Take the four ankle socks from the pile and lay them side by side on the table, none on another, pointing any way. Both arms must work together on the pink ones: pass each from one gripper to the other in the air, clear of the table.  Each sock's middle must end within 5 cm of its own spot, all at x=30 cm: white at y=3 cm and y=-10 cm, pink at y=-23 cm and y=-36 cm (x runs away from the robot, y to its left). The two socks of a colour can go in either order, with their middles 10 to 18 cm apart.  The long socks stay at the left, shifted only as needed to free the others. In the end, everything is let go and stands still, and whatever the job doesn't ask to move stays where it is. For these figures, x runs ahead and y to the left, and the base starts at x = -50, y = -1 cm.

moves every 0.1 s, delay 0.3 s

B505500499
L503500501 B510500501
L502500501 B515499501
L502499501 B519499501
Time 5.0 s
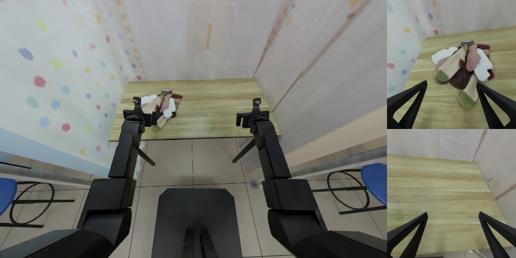C561 R570632348506556583599488501099e578607232 L435630349490552585599515503099e431607231

B520499502
B521499502
B521499502
B521499502
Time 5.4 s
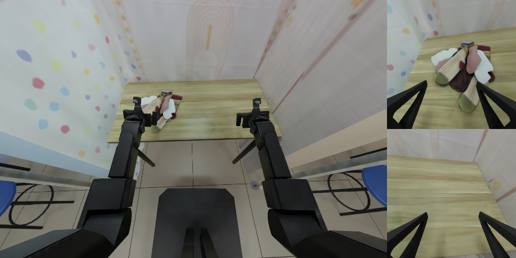C560 R573633350506556583599488501099e581608233 L438631351490552585599515503099e434608233

B521498502
B521498502
B520498502
B520498502
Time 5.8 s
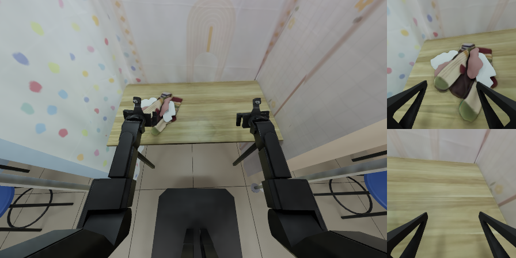C560 R569629350506556583599488501099e577604233 L434626351490552585599515503099e430603233

B520498502
B520498503
B521498503
B521498502
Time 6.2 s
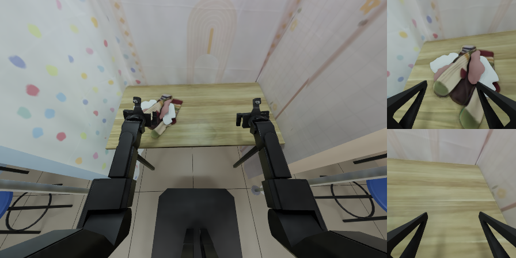C560 R570631349506556583599488501099e578606232 L435629350490552585599515503099e431606232

B521498502
B521498502
B521498502
B520498502
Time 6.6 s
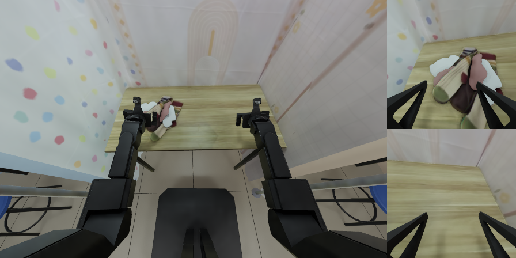C560 R570631349506556583599488501099e578606232 L435629350490552585599515503099e431606232

B520498503
B520498502
B520498502
B521498502
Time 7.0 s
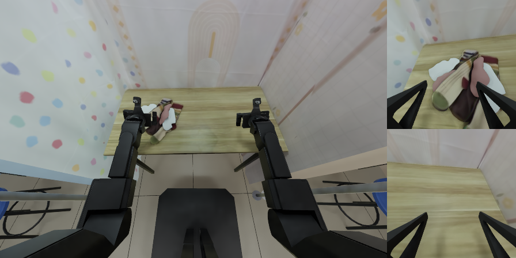C560 R573631351505556583599488502099e583606234 L438628350489552584599515504099e436605232

B521498502
B521498503
B521498503
B521498502
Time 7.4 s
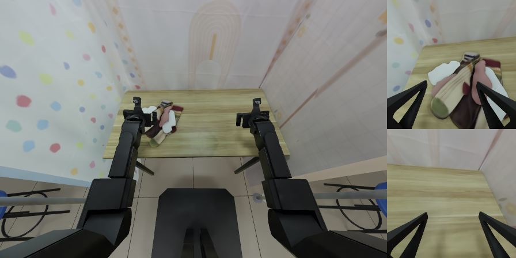C560 R571627345507556583599488500099e577602228 L435625347491552585599515502099e430602229

B521498502
B520498502
B520498502
B520498502
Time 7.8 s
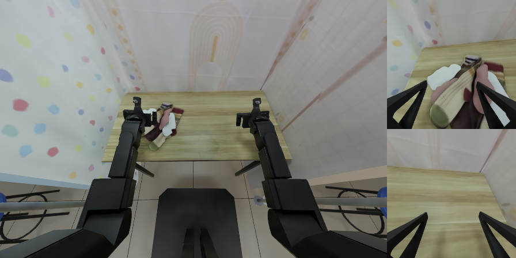C560 R569634351505556583599488502099e578609234 L434631350489552584599515504099e432608232

B520499503
B521499503
B521498502
B521498502
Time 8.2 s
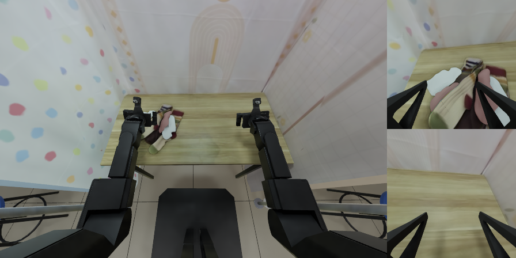C560 R572631348506556583599488501099e579606231 L437629349490552585599515502099e433606231

B521498502
B521498502
B520498502
B520498502
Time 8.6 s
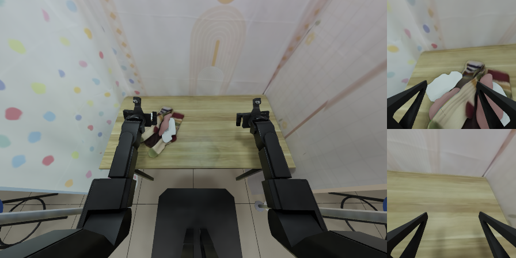C560 R572630349508556583599488498099e576605232 L436628353492552585599515500099e429605235

B520498503
B520498503
B516499502
B511499501
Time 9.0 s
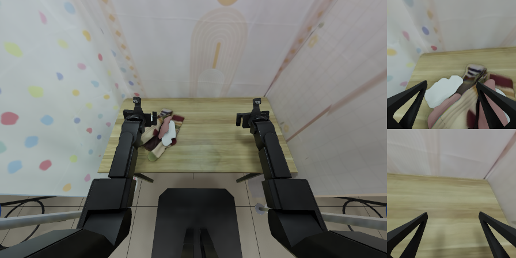C561 R570631349506556583599488501099e578606232 L435629349489552585599515503099e431606231

B506499500
hold
hold
hold
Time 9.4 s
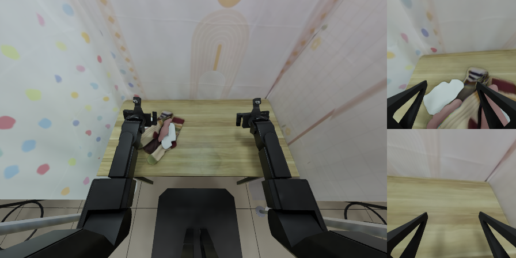C560 R571629347507556583599488500099e578604230 L436626348490552585599515502099e431603230

L512501491494499498495
L524503481488499496495
L528496486493500496500
L528497483492500496494
L526501477488499496494
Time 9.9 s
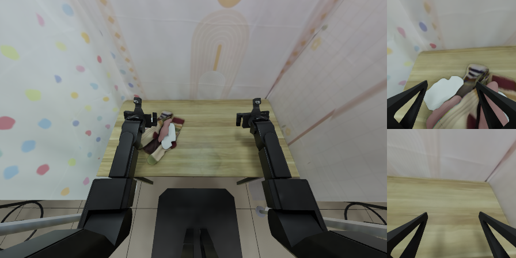C560 R571629347507556583599488500099e578604229 L437628346490559580599513503096e432604230

L524498483492500497500
L525498483492500497494
L521500481490499497494
L524499483492499496500
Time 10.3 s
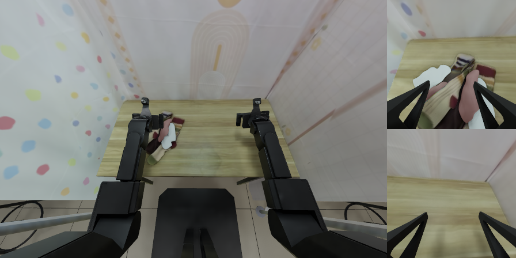C560 R571629347507556583599488500099e578604229 L448629339494571570600508502088e438605229

L516499489496499498500
L511500490496500499494
L509501489495499499494e499500499
L511500490496499498500e499500499
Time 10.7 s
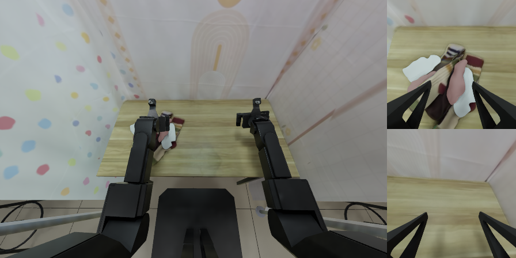C560 R571629347507556583599488500099e578604229 L456629333496579561600503502082e444606229

L511500491496501499500
L506499492497500499500
L507499493498500499500
L509499493498500498500
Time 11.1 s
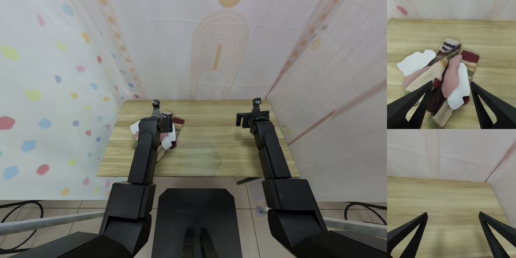C560 R571629347507556583599488500099e578604229 L460629330497583555600502503076e445606229

L509500492497500498500e497500500
L507500493497500499500e495499500
L503500496
L496499498
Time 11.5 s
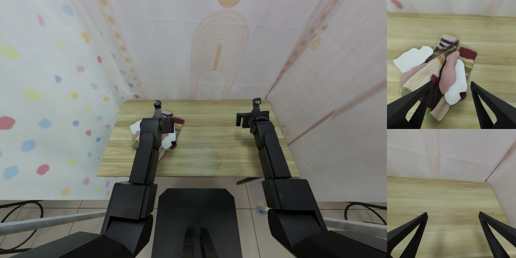C560 R571629347507556583599488500099e578604229 L463629328498586552600500503076e446606229

L495498499
L495499499
L495499499
L495498499
L495499499
L496500499
L498501498
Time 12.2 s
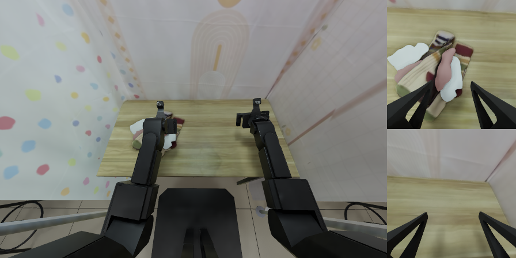C560 R571629347507556583599488500099e578604229 L466630327500587550600499503076e446606229

L499501498
hold
hold
hold
